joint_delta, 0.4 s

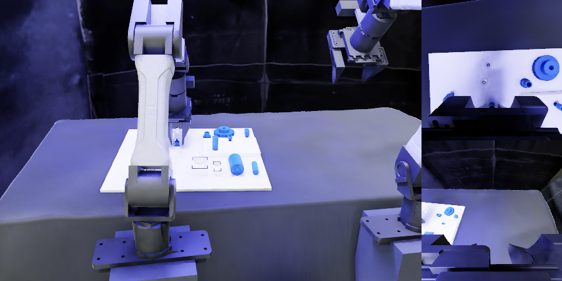R joints 0 73 71 -43 0 1, 330 -249 208, 70 0 -71, -1 -100 -1, 74. L joints -9 123 94 -41 0 0, 444 178 23, 34 -5 -94, -16 -99 0, 28. Camera -576 231 441, 92 -13 -38, -14 -99 0

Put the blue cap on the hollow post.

L502500499501500502499
